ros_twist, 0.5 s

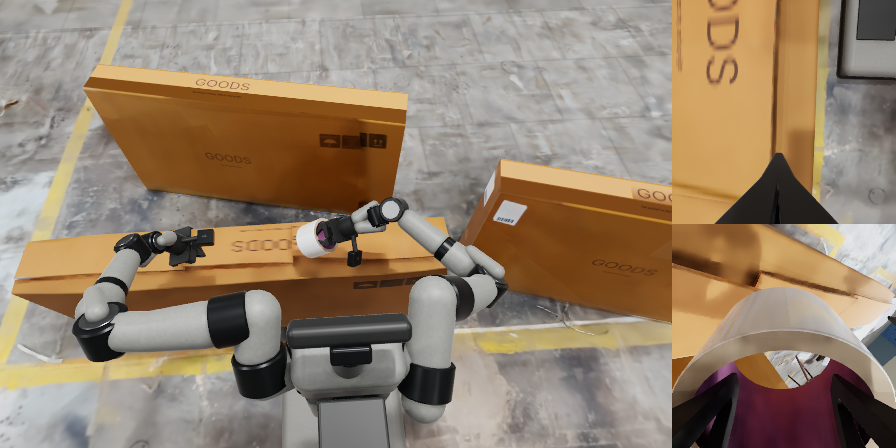R 408 35 889, 10 73 -67, -47 63 61, 57. L 383 385 869, 11 -38 -92, -99 -5 -10, 0. Camera -169 24 1924, 51 -3 -86, -6 -100 -1

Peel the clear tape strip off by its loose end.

right_twist: {linear: {x: -0.037, y: 0.104, z: -0.003}, angular: {x: 0.25, y: -0.19, z: 0.29}}
right_gripper: {position: 0.090}
left_twist: {linear: {x: -0.019, y: -0.080, z: 0.030}, angular: {x: -0.38, y: 0.11, z: -0.05}}
left_gripper: {position: 0.000}
